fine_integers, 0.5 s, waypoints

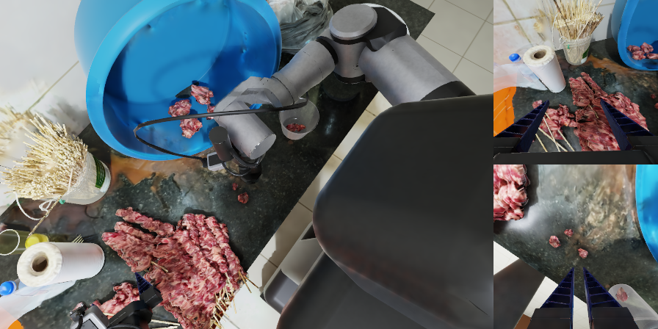R 296 -93 82, -5 5 -100, 70 -71 -7, 19. L 342 329 208, 79 -19 -58, -26 -97 -4, 103. Camera 169 80 874, 18 -21 -96, -79 -62 -1
29588,-9338,8193,-28476,-11768,388,1938,34159,32927,20778,26957,-3807,13954,10340

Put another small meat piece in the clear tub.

27438,-1871,6277,-28451,-13284,9,1914,34159,32928,20778,26957,-3807,13954,10340
